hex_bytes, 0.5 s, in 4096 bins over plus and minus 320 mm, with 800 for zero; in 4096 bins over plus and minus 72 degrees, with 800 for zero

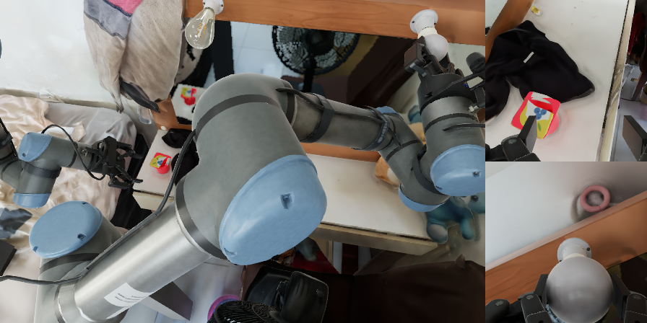R 386 345 520, 19 -5 98, 90 42 -16, 59. L -340 772 508, 62 74 26, 11 25 -96, 80. Camera 913, -1 82 57, 100 1 0

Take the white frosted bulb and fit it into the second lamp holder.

8017FE8037FD7FFA49C61800800800800800800162
